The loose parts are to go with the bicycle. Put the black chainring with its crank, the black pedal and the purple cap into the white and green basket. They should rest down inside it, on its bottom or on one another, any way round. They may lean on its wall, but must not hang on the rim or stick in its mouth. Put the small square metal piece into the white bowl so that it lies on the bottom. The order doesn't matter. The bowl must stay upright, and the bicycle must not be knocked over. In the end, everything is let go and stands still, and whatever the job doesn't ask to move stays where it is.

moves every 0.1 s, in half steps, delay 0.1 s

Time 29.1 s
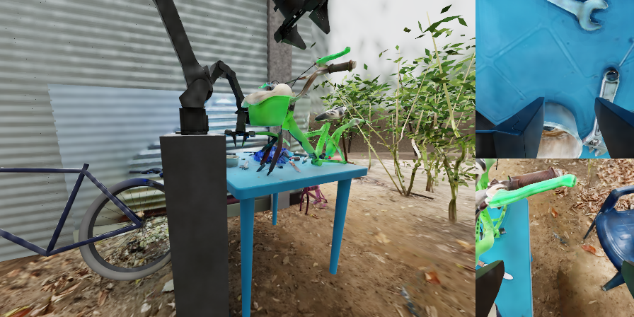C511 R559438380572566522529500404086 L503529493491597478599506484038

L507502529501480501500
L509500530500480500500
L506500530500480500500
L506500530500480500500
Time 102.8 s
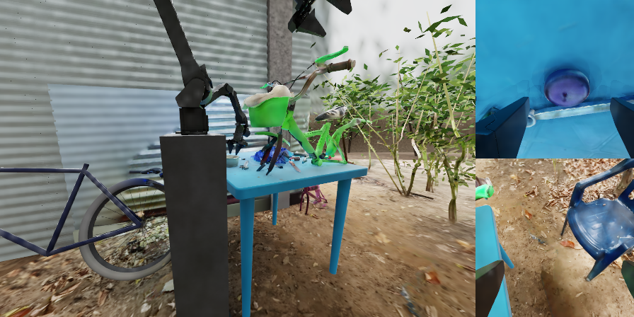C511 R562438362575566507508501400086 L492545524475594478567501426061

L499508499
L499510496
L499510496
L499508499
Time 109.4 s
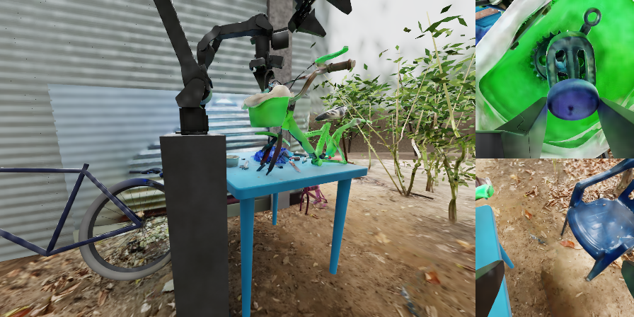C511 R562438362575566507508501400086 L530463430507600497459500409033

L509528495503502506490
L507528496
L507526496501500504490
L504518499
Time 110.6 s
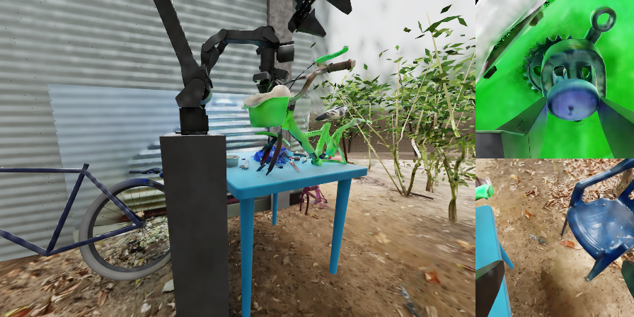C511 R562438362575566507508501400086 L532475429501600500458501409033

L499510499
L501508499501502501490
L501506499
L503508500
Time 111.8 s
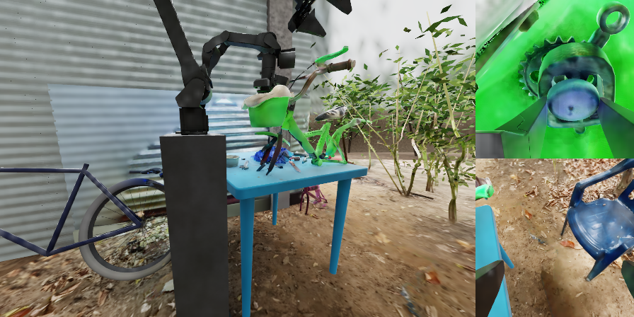C511 R562438362575566507508501400086 L532480429499600501457500410033

hold
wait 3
L501498499500500500514
L500498500500498500512
L501500501500500500511
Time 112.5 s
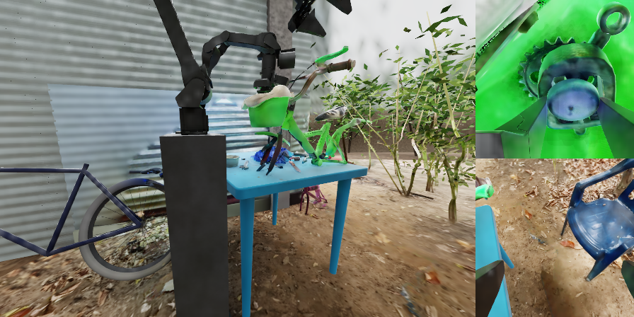C511 R562438362575566507508501400086 L533480428499600501457501410040

hold
hold
hold
hold
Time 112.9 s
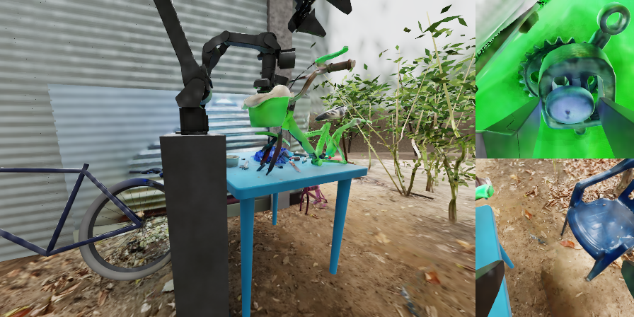C511 R562438362575566507508501400086 L533480429499600501457501410043

hold
L499470499499502499500
L499444501497502494500
L497426500495504491500
L496424498495504491500
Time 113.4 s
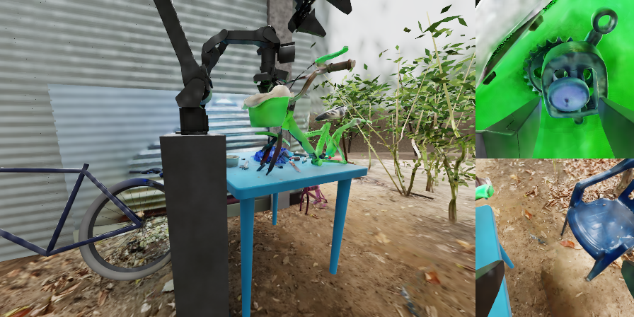C511 R562438362575566507508501400086 L533471429502600500456501410043

L487426498491508484521
L477424499488510478521
L470436497487512474531
L466442496485512473520
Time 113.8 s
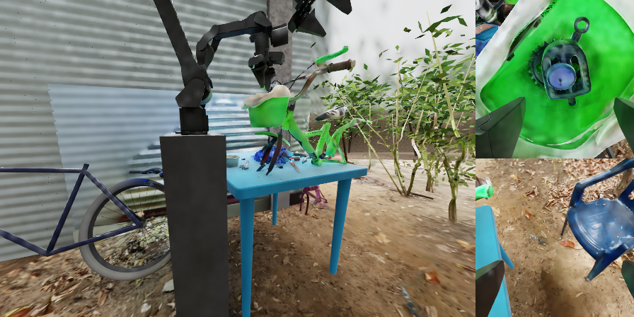C511 R562438362575566507508501400086 L530458428513599493452500412070

L479468498491506484511
L493490498497502494500
hold
hold
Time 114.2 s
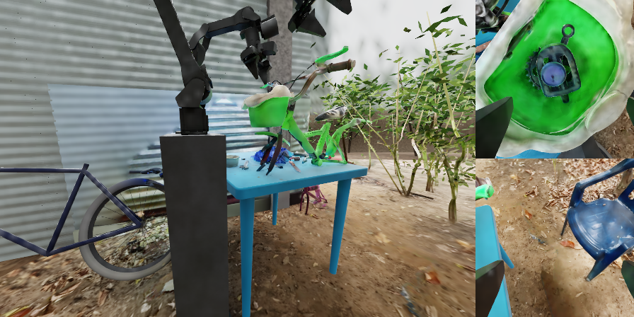C511 R562438362575566507508501400086 L527453428522597487448500415086

hold
hold
hold
hold
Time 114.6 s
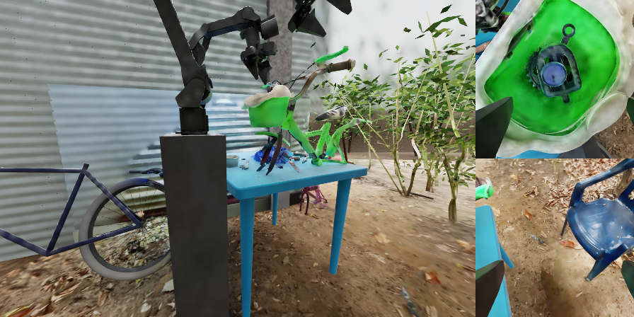C511 R562438362575566507508501400086 L527453428522597487448501415086

hold
hold
hold
hold
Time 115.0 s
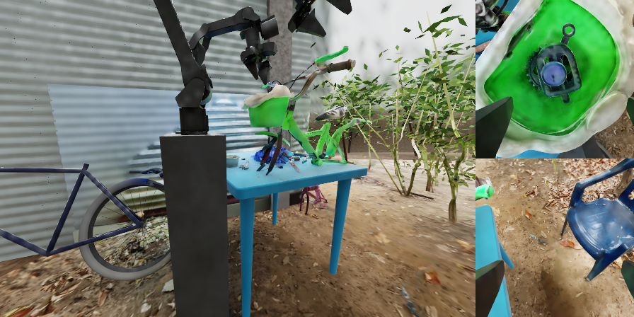C511 R562438362575566507508501400086 L527453428522597487448501414086

hold
hold
hold
hold
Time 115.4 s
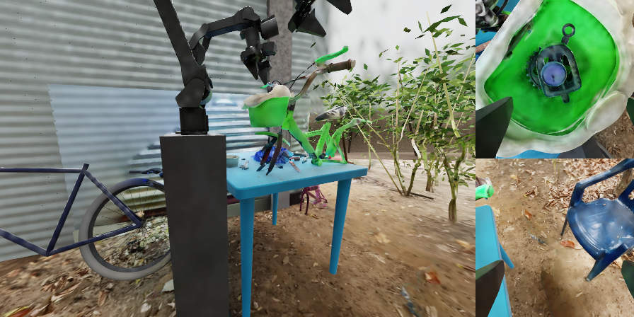C511 R562438362575566507508501400086 L527453428522597487448501414086

done
